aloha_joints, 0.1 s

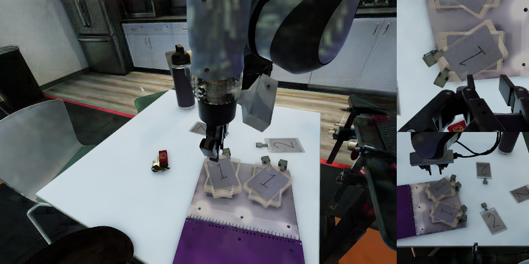R joints -7 35 30 -119 -45 145 53, 527 220 140, 4 -10 -99, -3 99 -10, 36. Camera 403 541 467, 37 -70 -61, -91 -42 -7
[-0.128, 0.619, 0.526, -2.084, -0.779, 2.525, 0.919, 0.41]

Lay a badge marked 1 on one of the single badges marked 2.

[-0.112, 0.698, 0.425, -1.978, -0.727, 2.493, 1.142, 0.41]
